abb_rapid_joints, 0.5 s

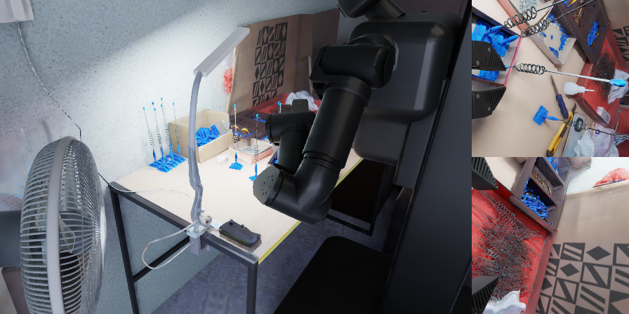R joints 26 -21 -51 -133 -9 52 63, 374 -457 150, 76 31 -58, 37 -93 -1, 108. L joints 2 48 -40 -151 41 58 10, 226 -41 72, 34 -68 -65, -87 -49 6, 23. Camera -230 981 626, 51 -72 -47, -81 -59 1
T_ROB_R: MoveAbsJ [26.5,-21.1,-50.5,-132.7,-9.3,51.8,62.7], vmax, fine, tool0;
T_ROB_R: g_MoveTo 107.8;
T_ROB_L: MoveAbsJ [2.1,47.6,-40.5,-151.1,40.9,58.1,10.1], vmax, fine, tool0;
T_ROB_L: g_MoveTo 23.2;

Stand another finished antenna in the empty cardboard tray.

T_ROB_L: MoveAbsJ [-5.9,35.8,-50.9,-147.6,37.8,66.0,10.8], vmax, fine, tool0;
T_ROB_L: g_MoveTo 36.0;
